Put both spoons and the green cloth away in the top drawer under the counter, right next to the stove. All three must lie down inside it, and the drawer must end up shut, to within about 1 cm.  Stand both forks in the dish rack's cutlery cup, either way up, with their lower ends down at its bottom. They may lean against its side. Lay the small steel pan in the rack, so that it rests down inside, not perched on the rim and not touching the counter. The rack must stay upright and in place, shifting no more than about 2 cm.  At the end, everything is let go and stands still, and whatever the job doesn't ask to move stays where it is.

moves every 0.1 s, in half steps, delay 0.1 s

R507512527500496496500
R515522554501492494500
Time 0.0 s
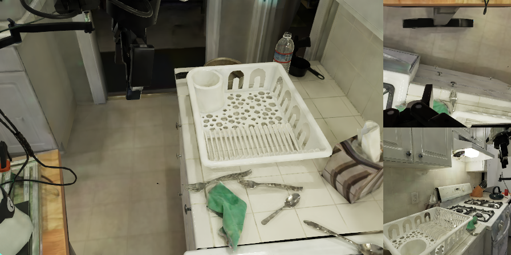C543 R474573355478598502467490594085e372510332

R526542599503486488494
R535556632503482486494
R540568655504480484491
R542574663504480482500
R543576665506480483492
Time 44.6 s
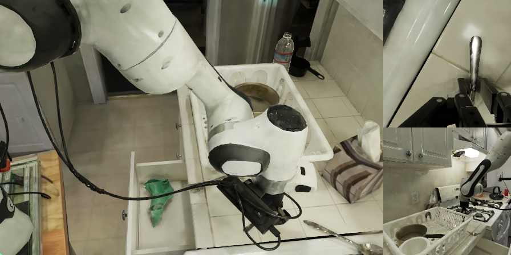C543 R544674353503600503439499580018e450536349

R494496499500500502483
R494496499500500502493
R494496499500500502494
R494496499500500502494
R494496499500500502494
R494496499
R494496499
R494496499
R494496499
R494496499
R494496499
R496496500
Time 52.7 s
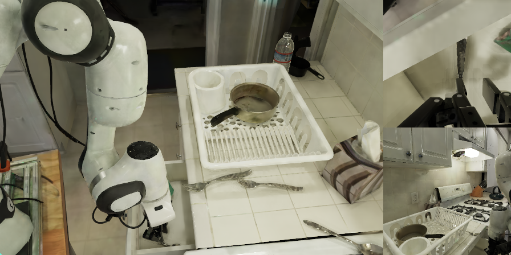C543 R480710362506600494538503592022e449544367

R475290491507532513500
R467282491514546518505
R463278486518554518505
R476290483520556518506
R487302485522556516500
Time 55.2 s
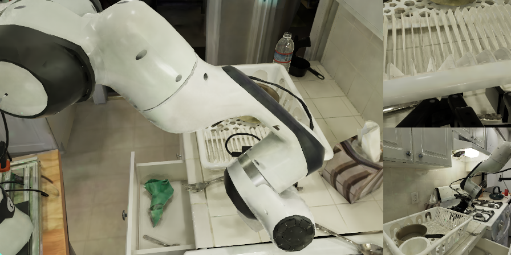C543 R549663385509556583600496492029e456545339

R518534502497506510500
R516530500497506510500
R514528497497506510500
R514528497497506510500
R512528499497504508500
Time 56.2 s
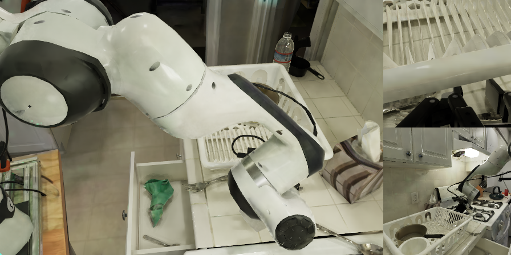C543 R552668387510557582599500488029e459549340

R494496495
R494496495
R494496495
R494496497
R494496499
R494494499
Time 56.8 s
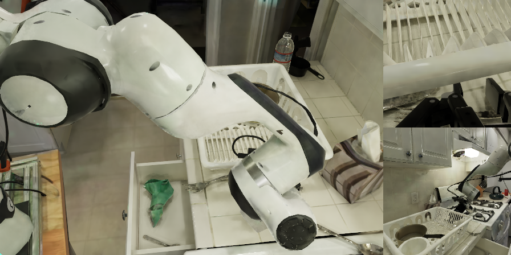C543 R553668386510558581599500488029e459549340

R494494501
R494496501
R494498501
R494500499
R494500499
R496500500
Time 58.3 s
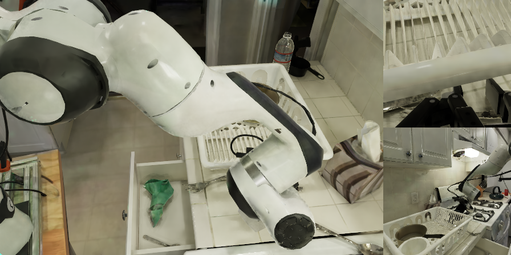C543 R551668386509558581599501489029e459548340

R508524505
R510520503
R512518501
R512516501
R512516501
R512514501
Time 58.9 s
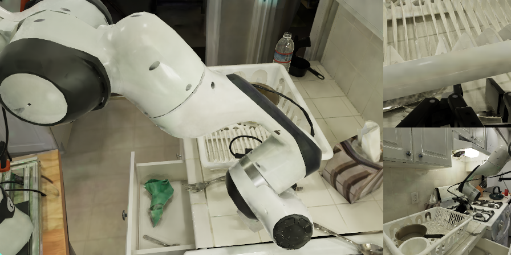C543 R550670386508558581599501489029e459549341

R514510503
R514506503
R512502503
R508498503
R504498502
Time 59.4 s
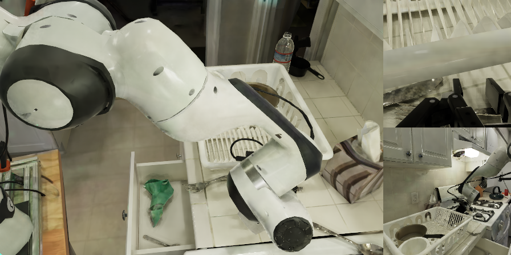C543 R552672386509558581599500489029e460551341

R502496502
hold
hold
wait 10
R496500483498500502500
R493500467494500501500
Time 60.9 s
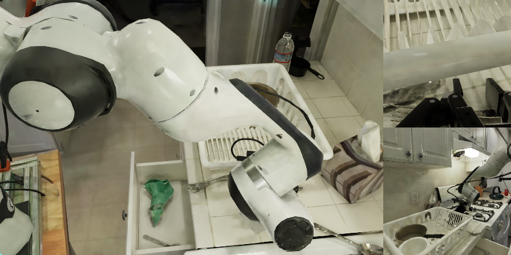C543 R552671387510558581599500488029e460551341

R491500453490498501500
R488500442486498503500
R483500432478496504500
R478500423469496507500
R474498417457498510500
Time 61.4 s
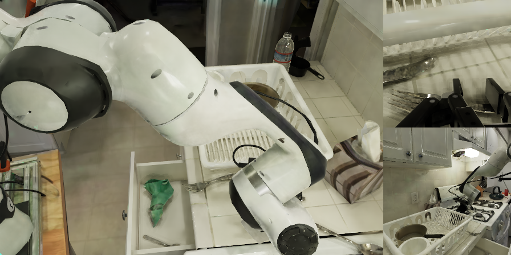C543 R553672378510562578599498488029e460550340

R472496417449500511500
R473494431451500509500
R471494445457500510500
R475478469470488503500
R477464486478476500500
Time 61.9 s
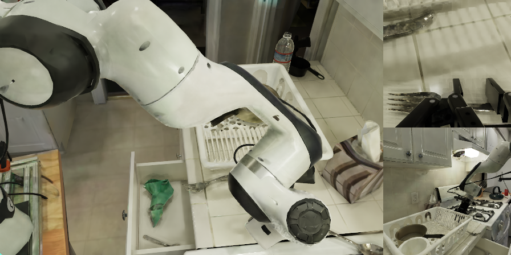C543 R552673366508579560599498490029e457545343

R485454490483458492500
R491450493483442488500
R497454494486430484500
R501462490486424482500
R505472486486420482500
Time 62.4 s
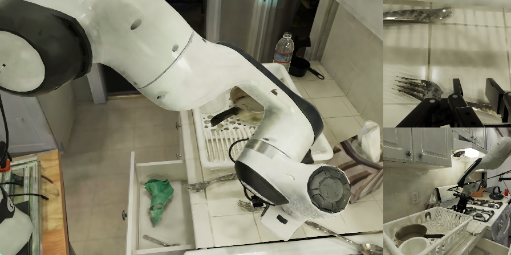C543 R552666365499585552598489518029e455543344

R508482483486420484500
R512492481486418484500
R514500479484418484500
R516506480484418484500
R518506480484418484500
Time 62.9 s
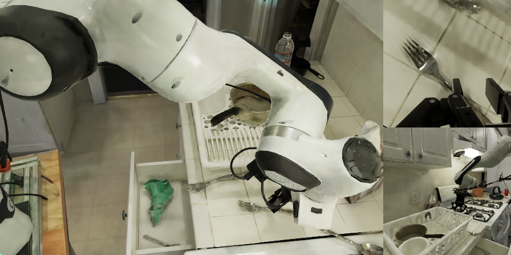C543 R554662362489590542576480562029e456544345

R518504480484418482500
R518502480484418482500
R516502482484422484500
R516500482483428486500
R512500483487442491500
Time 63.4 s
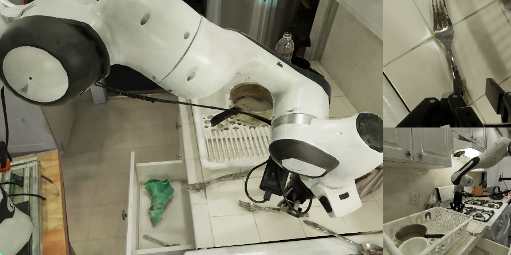C543 R557662360486595528535479591029e458548346

R510500485488454495500
R505502486490470497500
R503504488492480501500
R501504490494488503500
R501502492494492503500
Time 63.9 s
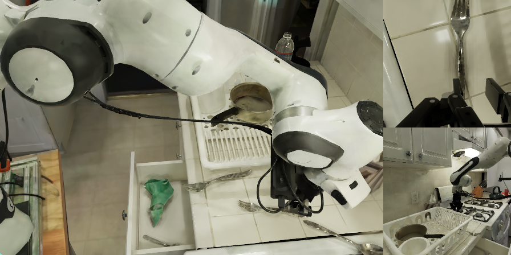C543 R559662358486597521514481597029e459549347

R499502492494492503500
R499502492494494503500
R499500494496494504500
R498500496
R498500496
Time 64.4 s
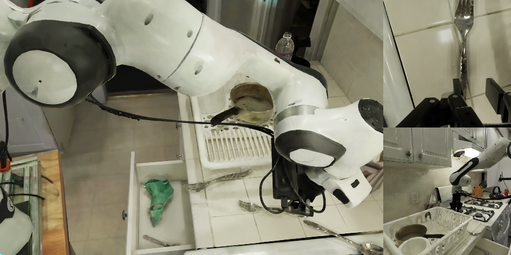C543 R559662358485597519511483598029e459549348

R498500496
hold
hold
hold
hold
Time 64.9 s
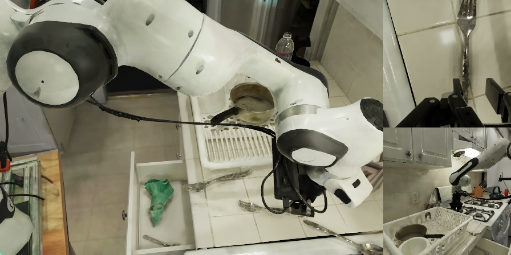C543 R559662357484597518510484598029e460551348

hold
R496518502495504512500
R492538501490508523500
R494552503490508519500
R499560506493508511500
R503552506493506505500
R502536504496506504500
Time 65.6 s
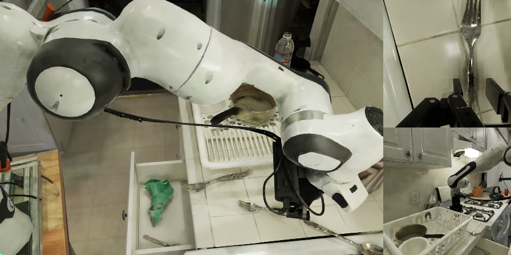C543 R556669358475596515512487598029e462556349

R504520502496508500500
R506510503496508500500
R506504501498508498500
R508502501498508498500
R508502501498506498500
R508502501498506498500
R508502501498506498500
R506502501498506498500
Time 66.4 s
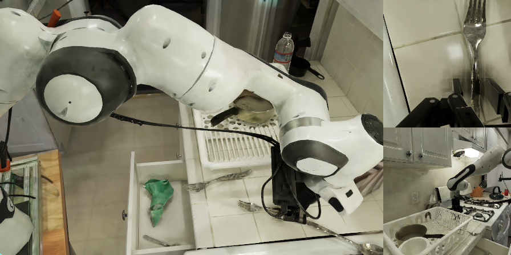C543 R556672358474595515513488598029e464559349

R506502501
R506504501
R504504502
hold
hold
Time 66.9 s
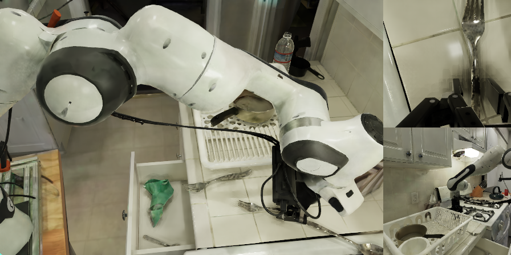C543 R557672358475596515515489598029e464559349

hold
hold
hold
R498498500500500500471
R498498500500500500471
R498498500500500500473
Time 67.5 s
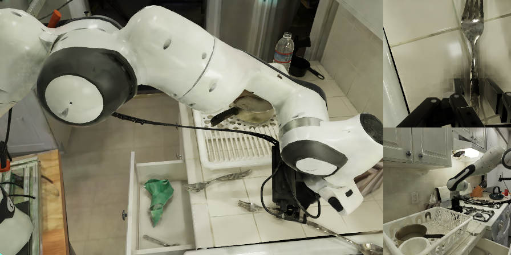C543 R557673359475596514515489598022e464559350

R498498500500500500483
R498498500500500500491
R498498500500500500491
R498498500500500500491
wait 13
R502466496
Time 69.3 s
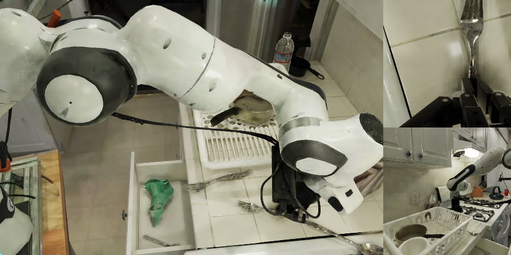C543 R557673358475596514515489598009e463559350

R509434495
R499394492499496494491
R481366490497494490491
R445356490494486479491
R414356493491480471491
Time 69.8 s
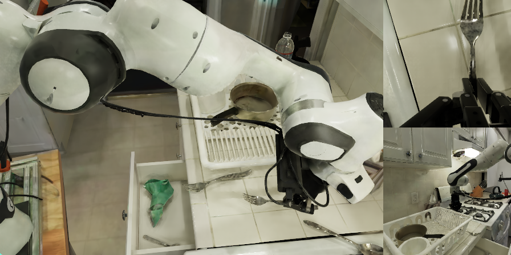C543 R559660358481597513513490599009e459550349

R387362507490474461491
R365368518489470455491
R349386545491472453491
R329414563493474455491
R332452593494480461491
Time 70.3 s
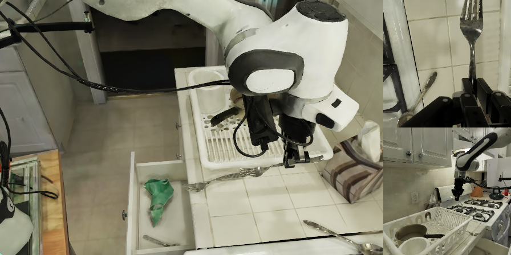C543 R552627363513599504496496600009e433523350

R351470615496486461491
R395466638500490460491
R436450650504494456491
R463442649506496458491
R477442644506498460491
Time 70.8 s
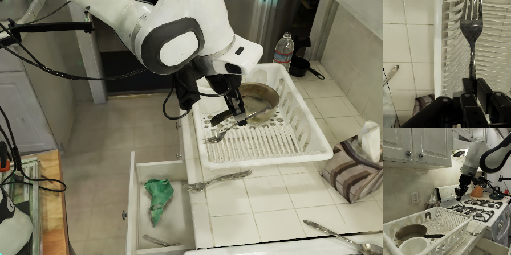C543 R529620389539592504485501599009e408511347

R488444639506500462491
R494446638506500462491
R498446639506502462491
R506444641506502460491
R513440652506502458491
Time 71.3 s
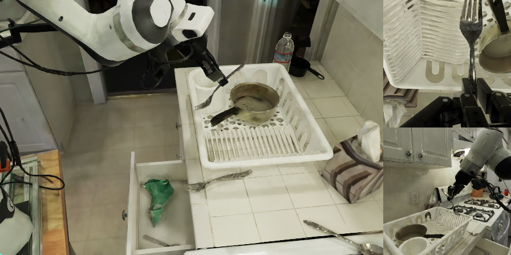C543 R521612418560580510481503598009e404510349

R520440659504502456491
R525454667505502452491
R528466678507500448491
R530492680511498447491
R532514678513494447491
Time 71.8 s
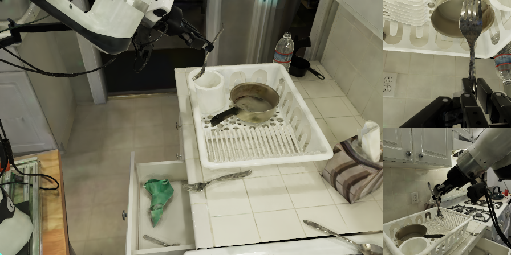C543 R514604447579559517476505597009e406511356

R535546650515496455491
R536568624512498463491
R538592582509502475491
R539602552506504484491
R539608532505506488491
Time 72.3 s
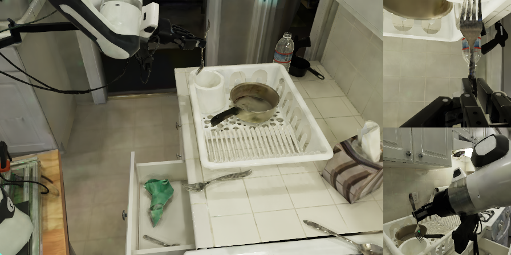C543 R510617469588539526470505595009e415518370

R536606522505508490491
R534594518505508492491
R532584517503508492491
R530568517503506492491
R530558517503506492491
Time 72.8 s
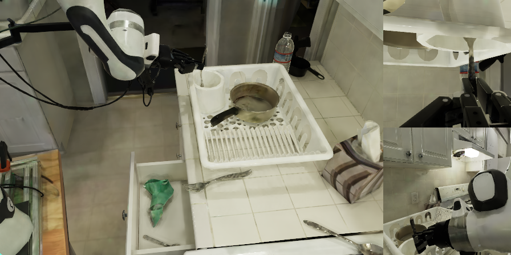C543 R510636470589538526470505595009e422526379

R530536517503506492491
R532518517503506492491
R534504518503506492491
R535496516503506492491
R535494514503506492491
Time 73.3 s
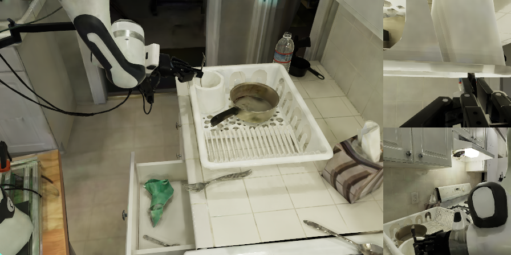C543 R509643470589538526470505595009e425529382

R535494514503506492491
R531496511503506494491
R523500508500506496491
R516502504
R508502501
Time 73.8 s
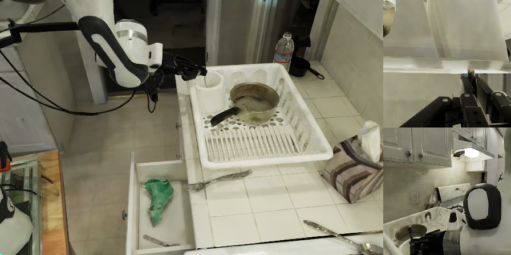C543 R513642472590535524473504596009e426531384

R502500496
R499498494
R497496494
R497496494
R496494496
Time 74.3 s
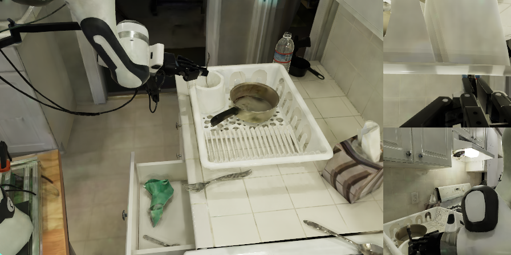C543 R514643472591535523474504596009e427532384

R498494496
R498494496
R498494496498498500519
R498494496500498500519
R496494496500498500519
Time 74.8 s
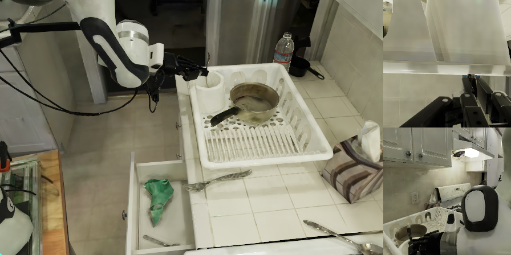C543 R514643472591535523474505596013e427532384

R496498496500498500510
R469488489
R446478482
R419464466495502506500
R405452448493504511500
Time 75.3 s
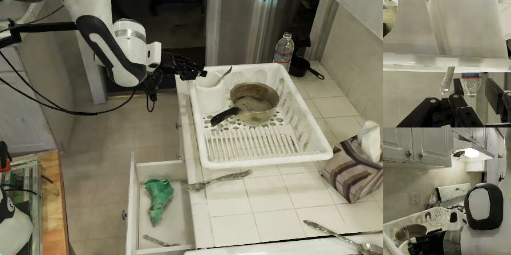C543 R511641471590536523473505596028e424529383

R414452419483510524505
R428458394474512536505
R445466372467516547508
R454468361464516555500
R459476349464516561508
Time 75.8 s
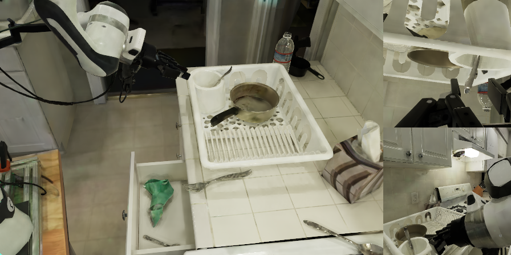C543 R497635456583554508481515597035e414519372

R460480345463516563500
R464494338470512561507
R467506334476508562500
R475524331486502557500
R483538331495498554500
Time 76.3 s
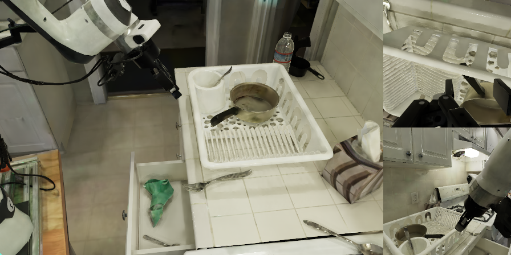C543 R491634426555582484483530594045e404511357

R495552335507492547500
R500562341516490542500
R508570346520490536500
R511574350523490534500
R521578371526490521500
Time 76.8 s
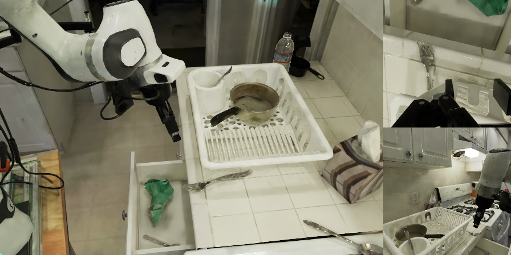C543 R490645394527596488472519594045e402509348

R533582389529490511500
R538578421526492499500
R542574444523494494500
R535552471513496493500
R527534489505496494500
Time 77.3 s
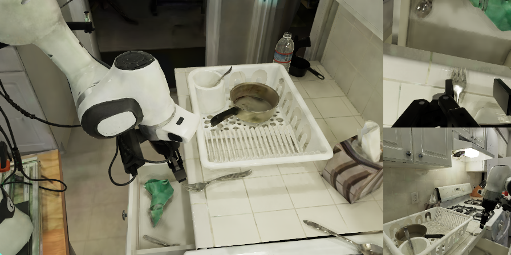C543 R493657375520598507467501594045e409511346

R522520500
R520510504
R518506504
R518504504
R518504504
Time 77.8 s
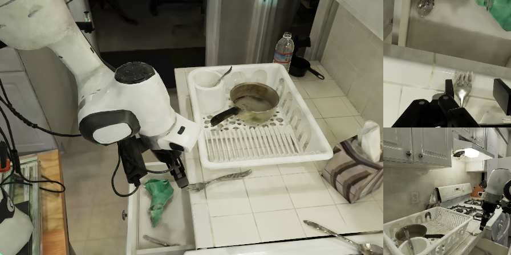C543 R494660374522597508466500594045e412512348

R516506502
R514506501
R510506501
R506504501
hold
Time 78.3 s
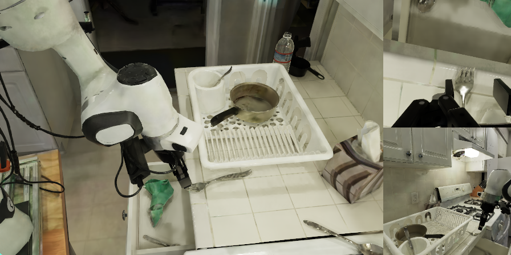C543 R496660374522597508466500594045e414512349

hold
hold
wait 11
R502508502
R506520503
R510538505
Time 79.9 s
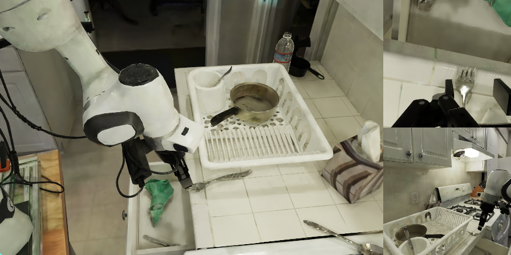C543 R497661375523597508466500594045e415513350

R514556505
R518568504
R522572504
R522562504
R521552506
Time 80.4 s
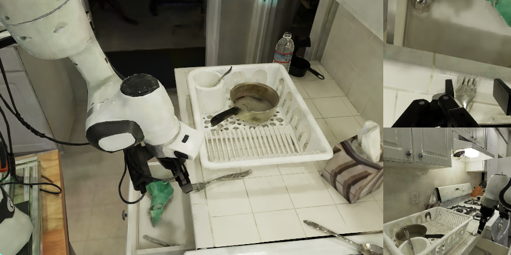C543 R497667375523597508466500594045e421516352

R517538506
R516530506
R514522505
R512516505
R510514505
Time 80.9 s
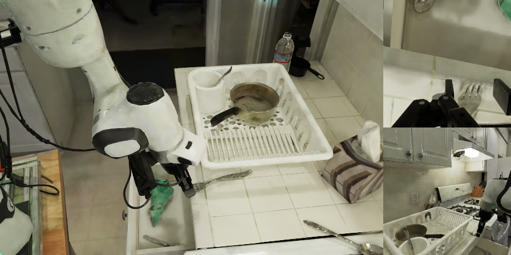C543 R499672375523597508466500594045e427519353

R508514503
R508514503
R506514503
R506512503
R506510503
R504506502
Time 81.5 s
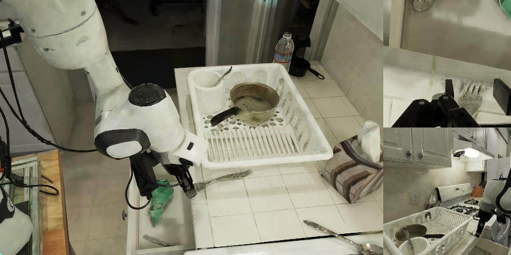C543 R499673376522597508466500594045e428519354

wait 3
R498496500
R498496498
R498496500
R498496500
R498496500
R498496500
R498496500
R498496500
R498496500
R498496500
R498496500
hold
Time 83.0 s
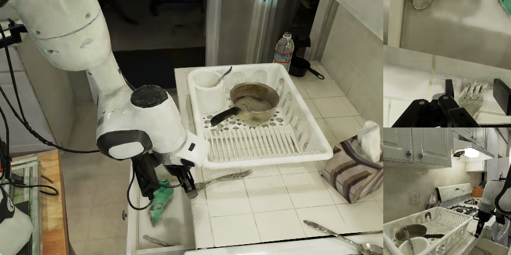C543 R500674376523597508466500594045e429520354

R496498500
R496500498
R494502497
R494502497500500500460
R496500500500500500460
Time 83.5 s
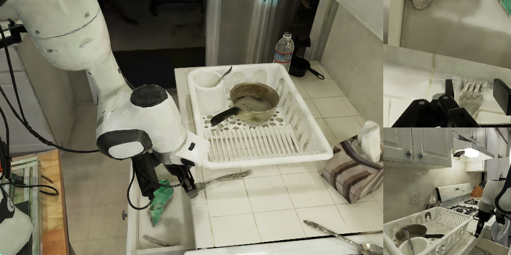C543 R500674376523597508466500594044e429520354

R498498500500500500460
R500498500500500500468
R500498500500500500476
R502498500500500500476
R502498500500500500476
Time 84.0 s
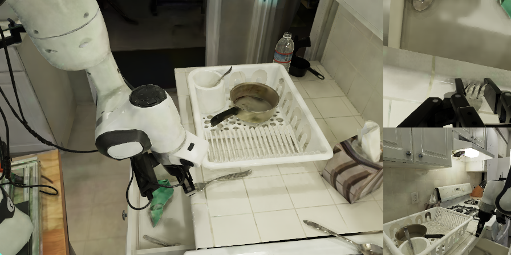C543 R500673376523597508466500594024e428520354

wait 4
R498490482500506500490
R498478464500510500490
R499470448500526500490
R498466438500540502490
R497454431502558504490
R495442435505568507490
R494412439511564515490
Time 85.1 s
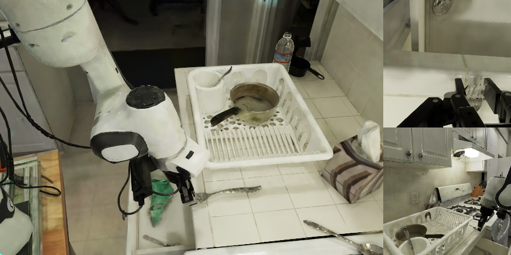C543 R501668364524597502485501599024e423516352

R492386439516556522490
R494354441523548529490
R498330441529544533490
R505324472531544533490
R510328499531544535490
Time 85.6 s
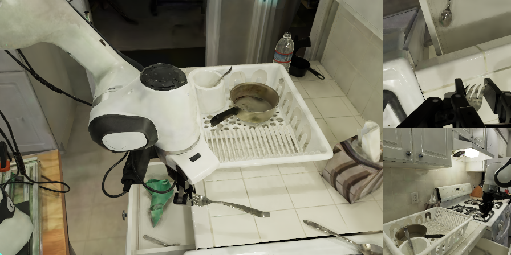C543 R500648353509599508518491598024e406510339

R517350550531546535490
R525372589530550539490
R531400626526552539490
R537418649522552540490
R542432659520552542490
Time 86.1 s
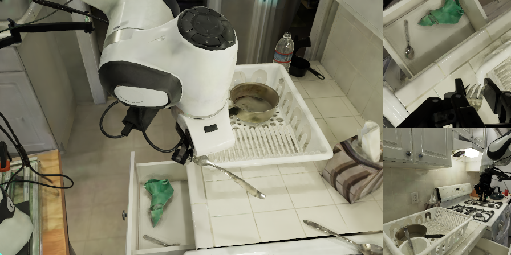C543 R501620366493594533547474584024e397509330

R544442659518552542490
R548446658518552544490
R550446656518554544490
R550446658518552544490
R548446658518552542490
